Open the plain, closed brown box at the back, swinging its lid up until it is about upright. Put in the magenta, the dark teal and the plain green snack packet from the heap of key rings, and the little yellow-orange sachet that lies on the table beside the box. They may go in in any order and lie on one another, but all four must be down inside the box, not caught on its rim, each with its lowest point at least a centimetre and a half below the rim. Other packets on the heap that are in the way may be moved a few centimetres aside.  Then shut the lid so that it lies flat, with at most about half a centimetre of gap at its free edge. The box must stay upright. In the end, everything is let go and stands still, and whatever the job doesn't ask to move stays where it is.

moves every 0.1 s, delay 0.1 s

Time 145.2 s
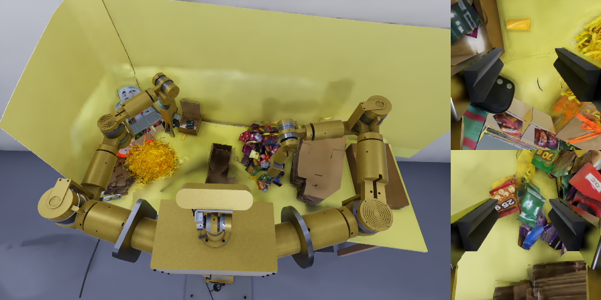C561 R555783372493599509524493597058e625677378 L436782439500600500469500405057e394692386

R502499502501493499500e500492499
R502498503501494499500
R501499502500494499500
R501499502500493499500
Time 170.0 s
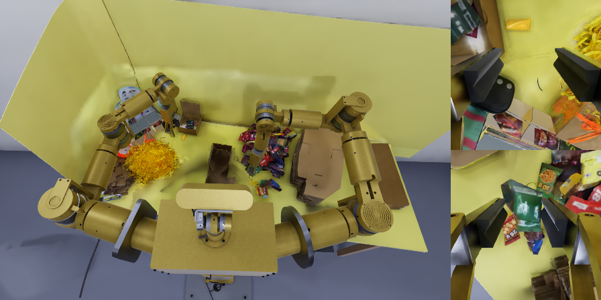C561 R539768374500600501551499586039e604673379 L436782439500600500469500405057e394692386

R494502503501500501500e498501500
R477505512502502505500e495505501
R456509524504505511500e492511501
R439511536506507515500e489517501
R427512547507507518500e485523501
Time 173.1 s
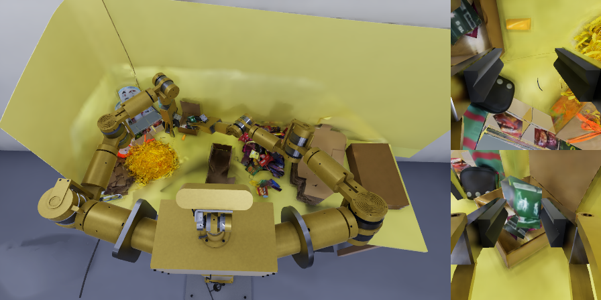C561 R458782458440557556570504571037e570711367 L436782439500600500469500405057e394692386

R493512503
R493513502
R493513501498502501490
R493514499496503502490
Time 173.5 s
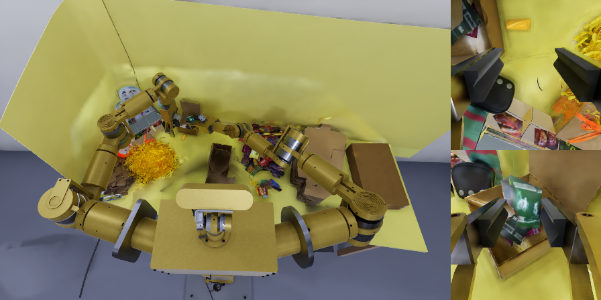C561 R456785461440556557570501572037e560712362 L436782439500600500469500405057e394692386

R495510498496502502490
R499506500496502502490
R500503500497501501514
R500501500499500500512
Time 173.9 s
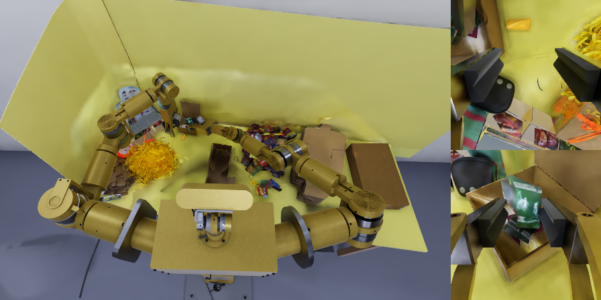C561 R454788460440557556571505571038e556712360 L436782439500600500469500405057e394692386

R500500500500500501509
hold
hold
hold
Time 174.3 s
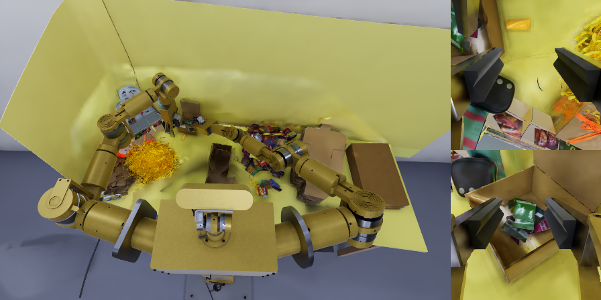C561 R454789460440557556571505571047e556712360 L436782439500600500469500405057e394692386

R502495498
R504490496
R506485499e481465490
R506484498503499499500e475459487
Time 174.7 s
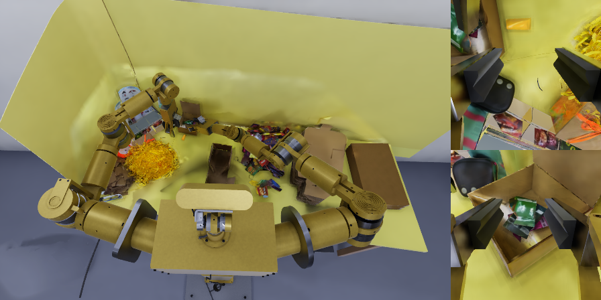C561 R455787459440558555571506571047e555707359 L436782439500600500469500405057e394692386

R507485494e480456492
R508485494e489458498
R508487492499503502500e494462501
R508487491499503502500e498466502
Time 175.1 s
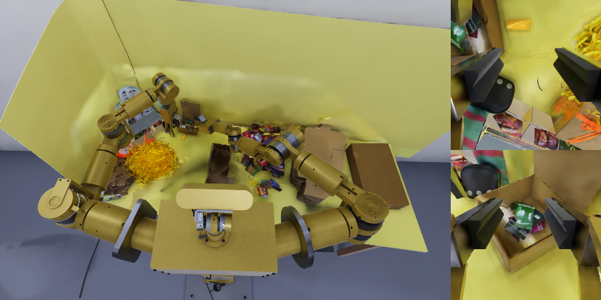C561 R457782457439557556569503572047e549694357 L436782439500600500469500405057e394692386

R508487491499502502500e499469501
R508487493499503502500e500473500
R510487498
R510487500
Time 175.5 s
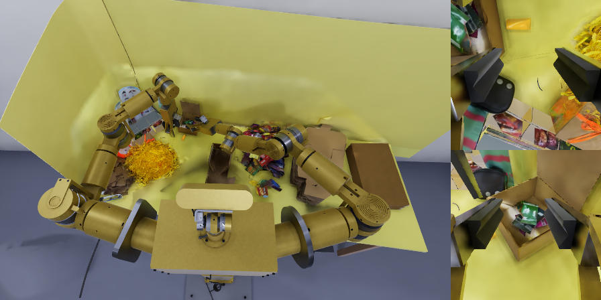C561 R459778452439557555570505571047e548682358 L436782439500600500469500405057e394692386

R510488501
R511489501
R510494504
R508497507
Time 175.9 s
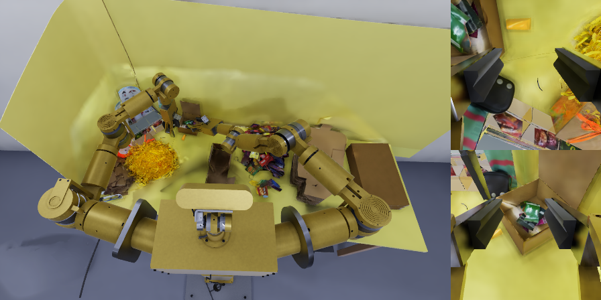C561 R460774449439557555570506572047e549675357 L436782439500600500469500405057e394692386

R507499507
R506500507
R507500508
R507500508
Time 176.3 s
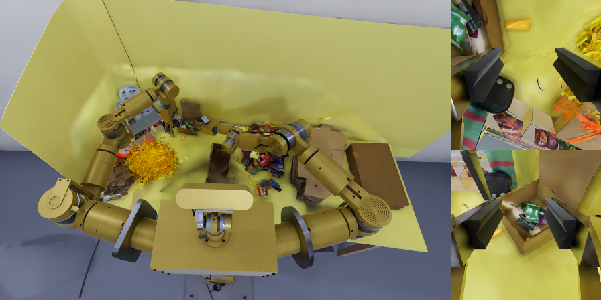C561 R461774449439557555570506571047e549675357 L436782439500600500469500405057e394692386

R504500505
R502500503
hold
hold
